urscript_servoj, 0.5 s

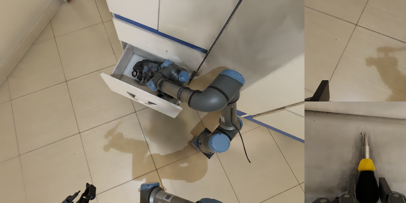R joints -89 -123 -96 -216 -113 72, 508 -327 83, 24 40 -88, 88 29 37, 29. L joints -46 -53 -109 -84 70 40, 374 357 502, 51 2 -86, -1 -100 -3, 88. Camera 293 -14 1269, 18 -19 -97, -71 -70 0
servoj([-1.5560, -2.1410, -1.6717, -3.7711, -1.9805, 1.2482]) # right
rq_move(172) # right
servoj([-0.7986, -0.9169, -1.9110, -1.4688, 1.2178, 0.7008]) # left
rq_move(0) # left

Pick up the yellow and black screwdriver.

servoj([-1.5544, -2.1431, -1.6764, -3.7645, -1.9801, 1.2499]) # right
rq_move(128) # right
